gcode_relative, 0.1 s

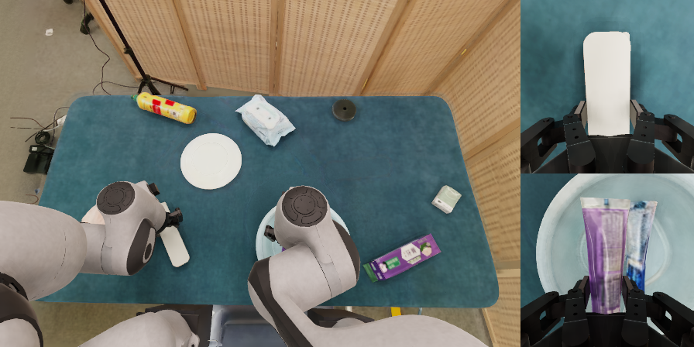R 249 -75 126, -4 -2 -100, -22 -98 3, 36. L 290 285 39, 0 4 -100, 52 -85 -3, 48. Camera 148 -10 871, 37 3 -93, 4 -100 -1

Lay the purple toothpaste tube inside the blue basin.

T1 G91 G1 X0.0 Y0.0 Z0.0 A0.0 B0.0 C0.0 S0.0
T2 G91 G1 X0.1 Y0.1 Z-0.4 A0.0 B0.0 C0.0 S37.6
